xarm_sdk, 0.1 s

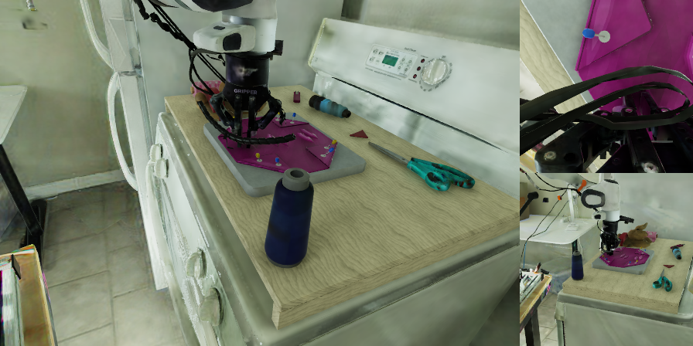R 515 67 92, -2 1 -100, 76 -65 -2, 14. Camera 217 -372 348, 52 67 -53, 81 -59 5
arm.set_servo_cartesian([515.1, 67.3, 92.4, -178.7, 0.1, 49.6])
arm.set_gripper_position(133)

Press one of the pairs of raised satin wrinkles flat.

arm.set_servo_cartesian([522.1, 65.5, 107.3, -180.1, -0.2, 49.6])
arm.set_gripper_position(130)
